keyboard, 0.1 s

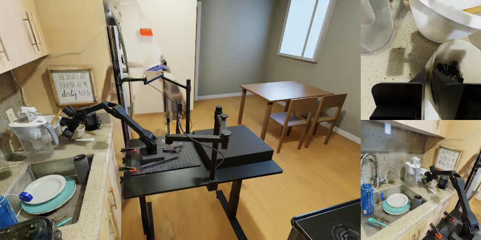R -806 692 1177, -67 74 11, -6 -21 98, 6. Camera 936, 0 45 90, 100 0 0

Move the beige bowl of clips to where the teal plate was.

> d9 r2 s5 i2 l1 x6
